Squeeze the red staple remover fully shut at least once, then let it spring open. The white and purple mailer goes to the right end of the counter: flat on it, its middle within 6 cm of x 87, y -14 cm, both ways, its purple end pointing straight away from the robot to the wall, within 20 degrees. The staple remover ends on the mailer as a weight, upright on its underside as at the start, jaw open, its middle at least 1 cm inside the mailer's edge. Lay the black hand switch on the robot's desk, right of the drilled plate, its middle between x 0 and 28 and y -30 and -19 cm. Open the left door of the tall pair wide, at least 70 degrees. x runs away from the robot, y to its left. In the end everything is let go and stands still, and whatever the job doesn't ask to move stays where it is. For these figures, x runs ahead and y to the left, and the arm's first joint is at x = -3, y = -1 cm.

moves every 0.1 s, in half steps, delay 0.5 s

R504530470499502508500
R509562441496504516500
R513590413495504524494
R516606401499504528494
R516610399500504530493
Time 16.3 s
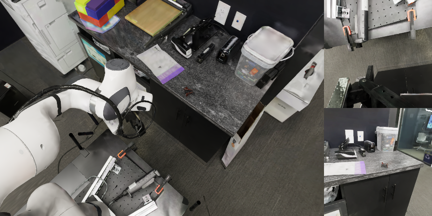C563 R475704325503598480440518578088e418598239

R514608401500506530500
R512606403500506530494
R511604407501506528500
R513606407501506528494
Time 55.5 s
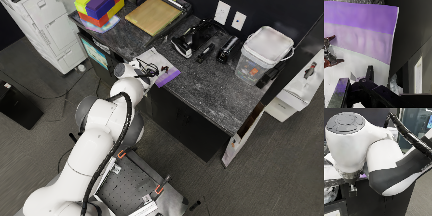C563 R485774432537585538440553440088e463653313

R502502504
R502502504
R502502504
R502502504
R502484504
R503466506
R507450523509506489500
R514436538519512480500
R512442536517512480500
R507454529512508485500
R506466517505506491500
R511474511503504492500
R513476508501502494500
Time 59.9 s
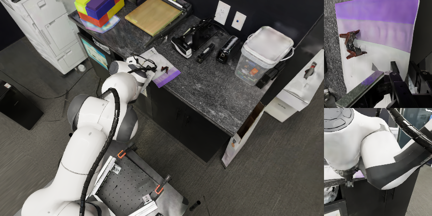C563 R487766437546578542442562448019e458650314

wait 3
R498488496
R498472496
R506464487500498500490
R513460479498496500490
R529468463498490502490
R542478451498486502488
R556488440498484500489
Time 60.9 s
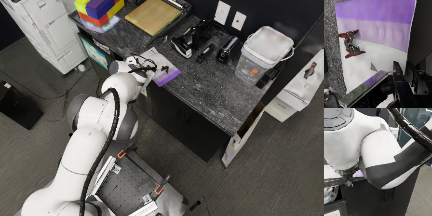C563 R487765437546578542442563448014e458650314

R565494433496482498490
R565498431496482498490
R563500431496482498490
R561502433496482498490
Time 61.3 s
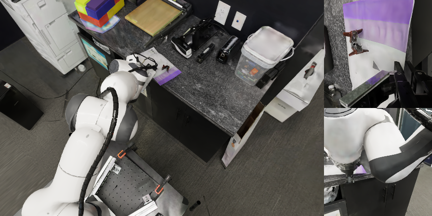C563 R488760436545578544443563447011e459646312

R561502433496482498490
R560502435496482498491
R562502435498482498491
R562502435498482496491
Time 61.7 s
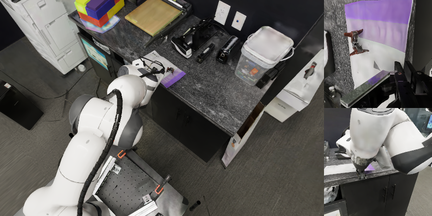C563 R496759428540578548448562442010e464642308

R564504435498484498491
R569506434498484498491
R573506432498484498491
R559506449500488498491
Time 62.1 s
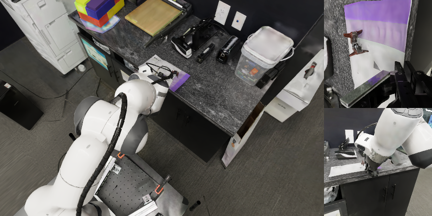C563 R504759420535578551454562437010e468640304

R562504451502488500491
R564504453502486498491
R554506468502488500491
R563510465502486500492
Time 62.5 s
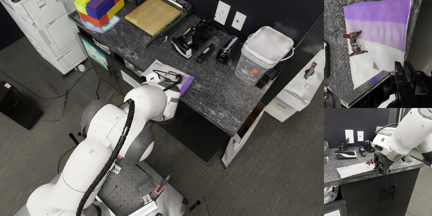C563 R513759411530579554461562432009e474639299

R567514464502484498492
R555518475502484498492
R560522473502484498492
R559524475502486498492
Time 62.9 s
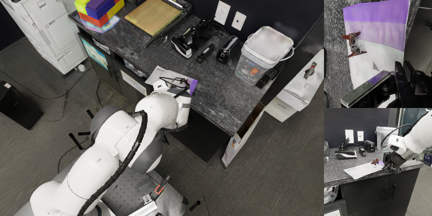C563 R521759401525579556467561428009e480639293

R550522484502488498492
R548524486502488498492
R544524489502490498493
R541524491502490496493
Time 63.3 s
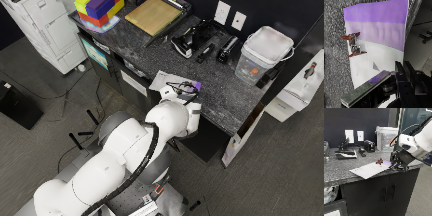C563 R528759394521579557472561426008e486640288

R541524493502492496493
R534520498502494496493
R532522500
R530524502502496498493
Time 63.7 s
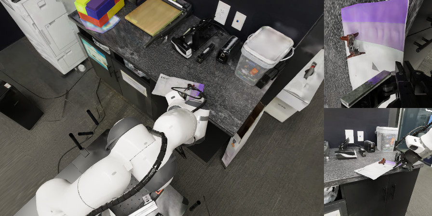C563 R533760389517579559476561425008e490643285

R526522503
R526526503
R526530503
R526528505
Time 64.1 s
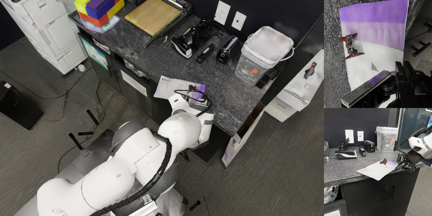C563 R536761387515579559478561424008e493646283

R524524505500498496540
R523518507502498496540
R521514507502498496539
R523510509503498494530
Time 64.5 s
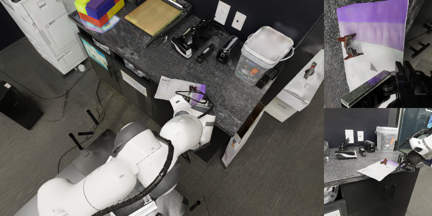C563 R537762386514579560479561424008e494647283

R523504511503498494521
R519502512503498494513
R513502510500498496505
R507502507
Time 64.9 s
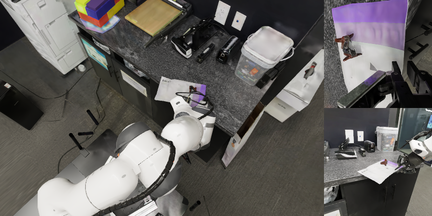C563 R537765385514579560479561424023e495649283

R502502504
hold
R496500500
R496500500
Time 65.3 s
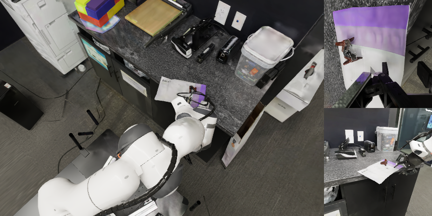C563 R539765386514578560480562424049e495651283

hold
R498500496
R498498496
R500498496
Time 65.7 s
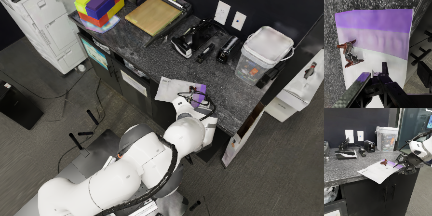C563 R540766387515578561481563424049e496652283

R500496496
R500496498
R500496500
R498496500
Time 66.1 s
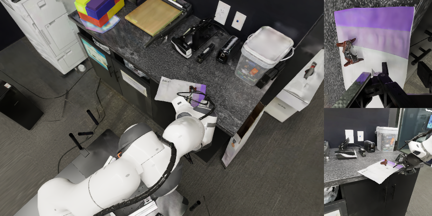C563 R540766387515578560482562424049e495652284

R498496500
R498496500
R498496500
hold
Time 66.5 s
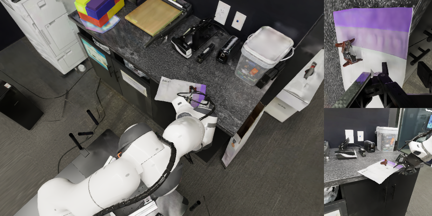C563 R540766387514578560482562424049e495652284

hold
hold
hold
R498502498
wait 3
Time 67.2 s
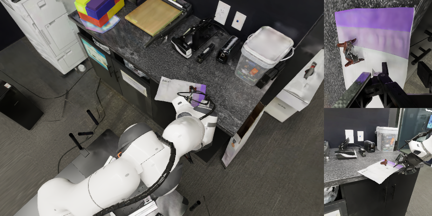C563 R540766387514578560481562424049e495652284

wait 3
R491464473500504500522
R478428449500508500522
R456422462498524500519
R444430483496540498510
R426456509492550497500
R412476530492554499500
R413488538492556499500
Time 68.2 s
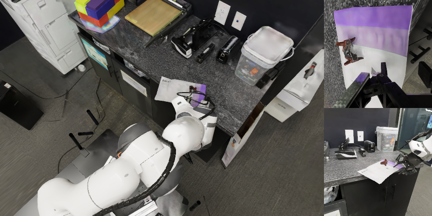C563 R539764386514579560480562424057e495650283

R421492541492556497500
R433492536495556495500
R444492533497556496500
R448490534499556494506
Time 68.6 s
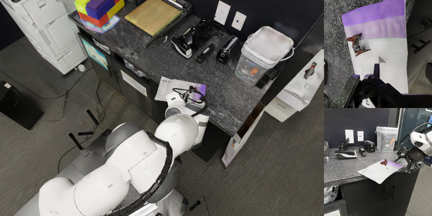C563 R532755385523579557466561429071e489636279

R447490538501556494506
R445490542501556494507
R442490545502556496500
R442492549502556496505
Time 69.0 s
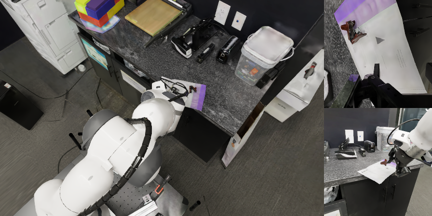C563 R519755392537581545446559439071e478629286

R445492556503556494500
R446494562505554495500
R443502568504554497500
R443512570504554498505
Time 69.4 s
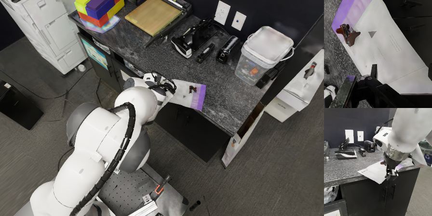C563 R511754397550581531432559457078e470627292

R445518570504556500505
R464536564502556500505
R483552558502556500500
R509568543502546502500
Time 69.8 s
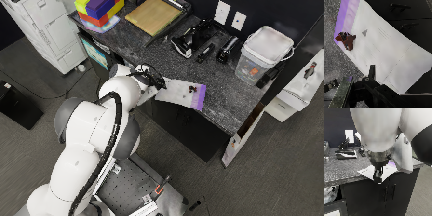C563 R501751401560579515425562478083e462627298

R526574531502534502500
R536570522502526502500
R534558516502520502500
R522540517500514502500
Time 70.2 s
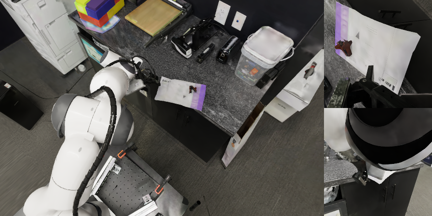C563 R493750406564577499423564500088e457634306

R516532516500508500500
R512528516
R513528512
R513530512
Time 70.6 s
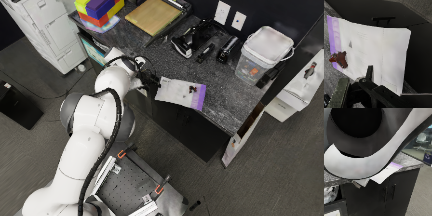C563 R495758408563577489424563513088e457644312

R515532512
R514532514
R512528516
R508524517
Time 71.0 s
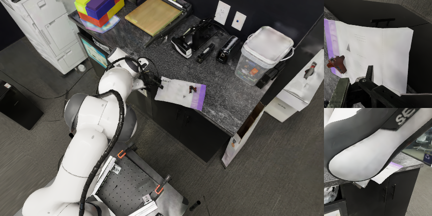C563 R498761409562577487424563515088e457647313

R506520519
R504518519
R504516517
R503512512
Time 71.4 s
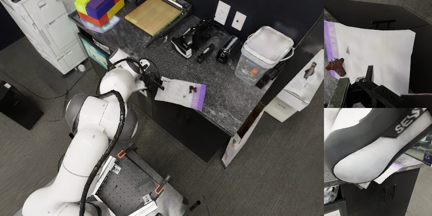C563 R499763408562577486424563516088e458649314

R503506508
R503500504
R502496502
R500494500
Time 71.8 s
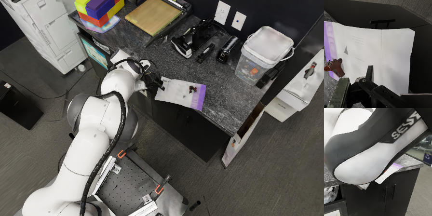C563 R500765409562577486424563516088e458651314

R498494498
R498496496
R498496496
R499496494
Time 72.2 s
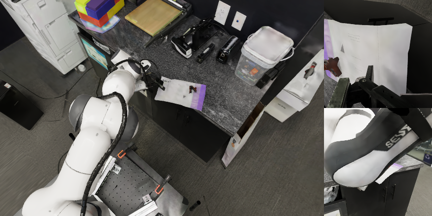C563 R500766410562577487424563517088e458653315

R501496494
R501496494
R501496494
R501496494500504502500
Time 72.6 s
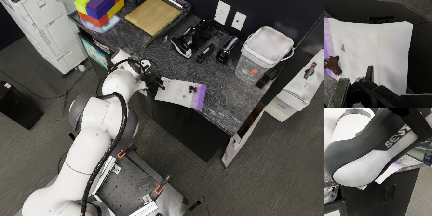C563 R500766411562577487424563517088e458653315

R503496494500508502500
R502496496500506502460
R500496498500506502460
R498500500502506502460
R496500500502504502460
R496502500502504504460
R496502500502504504460
R496502500502504502460
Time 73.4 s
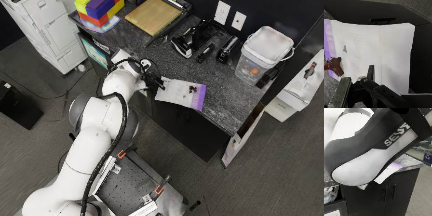C563 R501765410562577486425564517081e458653315

R498502500500502502460
R498502500500502500469
R500502500500502500478
R500502500500500500487
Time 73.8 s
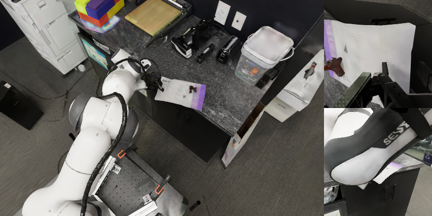C563 R501765410562577485425564518045e458653315

R500502500500500500488
R498504500500500500488
R498504500500500500488
hold
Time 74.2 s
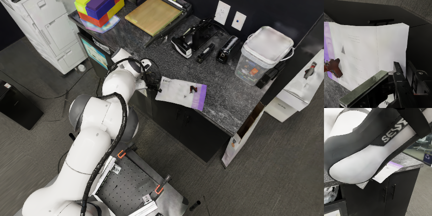C563 R501765410561578485425563519013e458653315

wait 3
R498488498
R500472496
R509464489500496500490
R518456482500490500490
R536460468500482500490
R554468456498476500490
R569478450500468500490
R577484445500464500490
R577488443500460500490
